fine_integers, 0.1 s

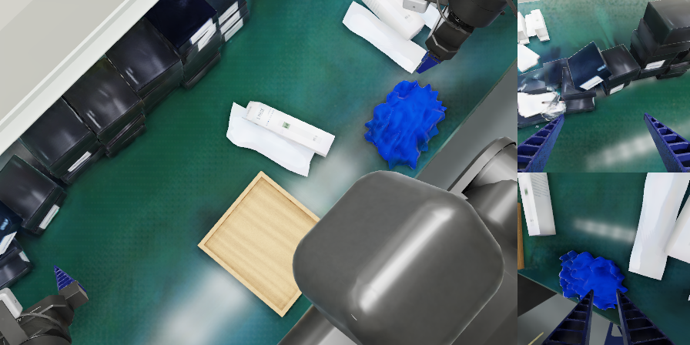R 219 -453 102, 9 44 -89, 23 -88 -41, 31. L 430 321 215, 76 -21 -62, -26 -97 1, 103. Camera 142 83 1311, 13 -14 -98, -73 -68 0
21921,-45338,10218,-26736,-2837,-1965,3148,42955,32138,21504,26945,-3499,13127,10340

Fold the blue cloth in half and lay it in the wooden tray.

19939,-46807,8332,-26455,-2417,-994,3157,42955,32138,21504,26945,-3499,13127,10340
